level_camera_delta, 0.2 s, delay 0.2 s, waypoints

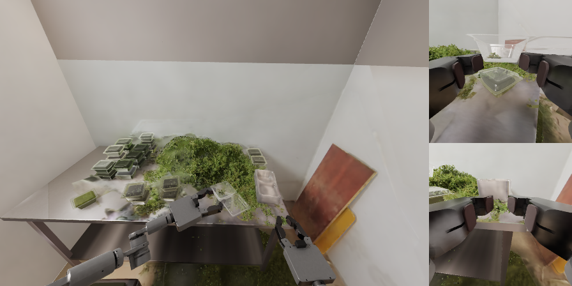R 398 772 508, -6 7 100, 100 2 6, 34. L 40 706 605, 85 5 53, 53 1 -85, 72. Base. Camera 816, 1 49 87, 100 -2 0

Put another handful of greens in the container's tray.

R505462499500487502499 L500501500500500500483 B500500500
